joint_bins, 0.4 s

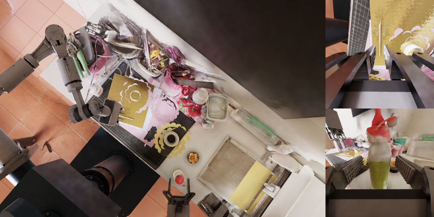R joints -64 90 -65 -102 -78 132 114, 210 -269 89, 80 60 -8, 60 -80 0, 71. L joints 16 82 -14 -118 -66 87 127, 261 111 76, 4 -10 -99, 91 40 -1, 18. Camera 341 -69 1247, 6 5 -100, 63 -77 0

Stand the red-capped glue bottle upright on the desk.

127 128 126 126 124 130 124 227 128 128 128 128 128 128 128 62
